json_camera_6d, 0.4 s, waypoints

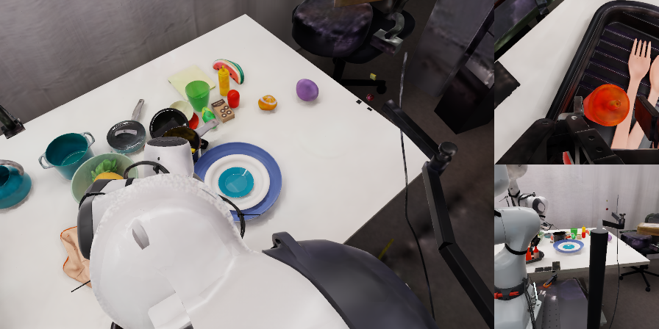R -152 265 751, -5 89 45, -100 -8 5, 50. Camera 857, -1 -55 -83
{"arm": {"position": [-0.152, 0.265, 0.751], "rotation": [-0.083, 0.443, -0.893, -0.995, -0.082, 0.052], "gripper": 0.050}}

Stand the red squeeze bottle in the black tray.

{"arm": {"position": [-0.147, 0.209, 0.705], "rotation": [-0.095, 0.441, -0.892, -0.994, -0.087, 0.063], "gripper": 0.070}}
